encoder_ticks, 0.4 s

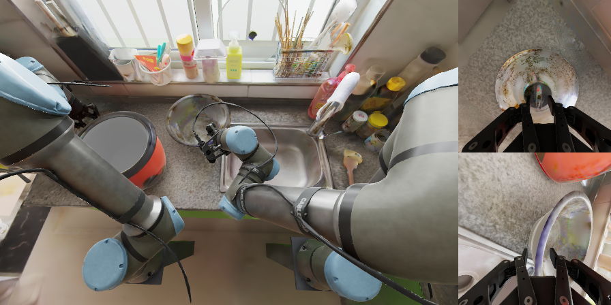R joints -31 -108 -131 2 77 -75, 449 78 245, 45 38 -81, 61 53 59, 52. L joints -45 -117 -98 -56 91 -2, 528 645 218, 0 0 -100, 72 -69 0, 41. Camera 69 -6 917, 43 2 -90, 3 -100 -1
1700,824,559,2068,2927,1197,52,1531,714,937,1406,3079,2028,41

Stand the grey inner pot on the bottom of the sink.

1721,949,530,1966,2917,1225,59,1533,761,986,1303,3075,2070,41
